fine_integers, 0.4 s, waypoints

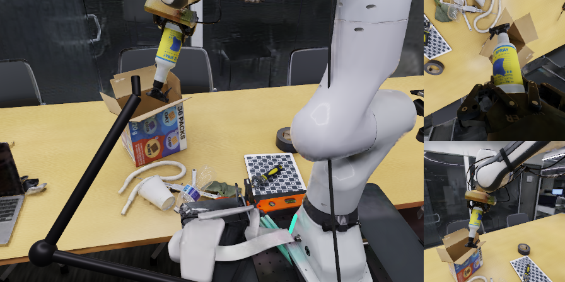R 610 315 511, 36 11 -92, 36 90 25, 66. Camera -510 338 922, 79 -11 -60, -13 -99 0
60958,31524,51089,5786,27259,2654,6614

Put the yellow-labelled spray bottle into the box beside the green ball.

66520,36658,51240,2337,27383,898,2586
